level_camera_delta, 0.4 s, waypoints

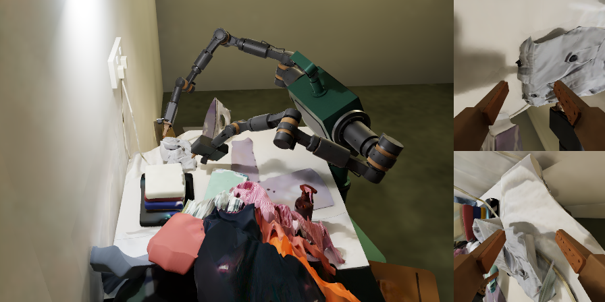R -304 1191 1882, -25 68 -69, -13 68 72, 52. L -130 1211 1710, -52 77 37, -85 -50 -15, 48. Camera 1264, 0 56 83, 100 0 0

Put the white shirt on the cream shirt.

R499508496500501500501 L498509502498501500501
